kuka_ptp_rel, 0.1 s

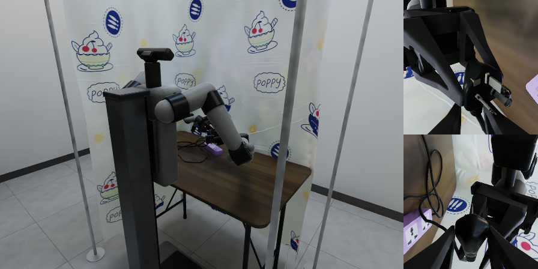R joints -11 37 -32 -106 -64 -46 0, 413 37 153, 21 97 -14, 2 14 99, 33. L joints -26 42 -30 -92 -60 -63 -4, 448 39 156, 8 -91 -40, 0 40 -92, 23. Camera -645 -751 628, 73 59 -34, 63 -78 0

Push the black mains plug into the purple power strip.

R: PTP_REL {A1 0.08, A2 0.04, A3 0.03, A4 -0.04, A5 -0.04, A6 -0.02, A7 0.05}
R: GRIP(0.5)
L: PTP_REL {A1 0.01, A2 0.06, A3 -0.03, A4 -0.13, A5 0.08, A6 0.12, A7 -0.10}
L: GRIP(31.1)
